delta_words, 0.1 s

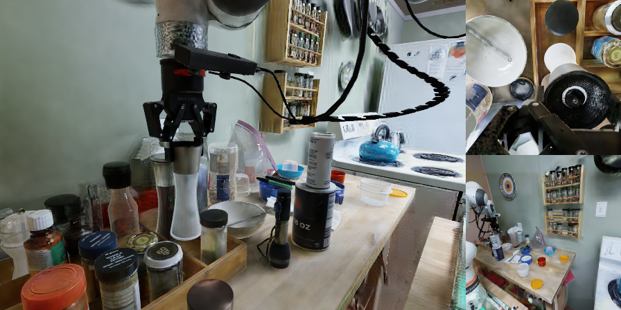R -87 102 450, 0 100 0, -70 0 -72, 61. Camera 313, 0 22 98, 100 -2 0

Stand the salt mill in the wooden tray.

R left 1 down 26 tipaway 0 close 21
